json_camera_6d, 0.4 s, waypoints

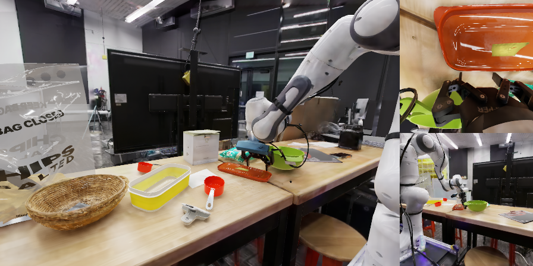R 278 172 891, 15 90 40, -81 -13 58, 88. Camera 323, 3 -98 -18
{"arm": {"position": [0.278, 0.172, 0.891], "rotation": [-0.573, 0.410, -0.710, -0.806, -0.127, 0.578], "gripper": 0.088}}

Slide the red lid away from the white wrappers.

{"arm": {"position": [0.268, 0.176, 0.862], "rotation": [-0.658, 0.396, -0.641, -0.734, -0.145, 0.664], "gripper": 0.088}}
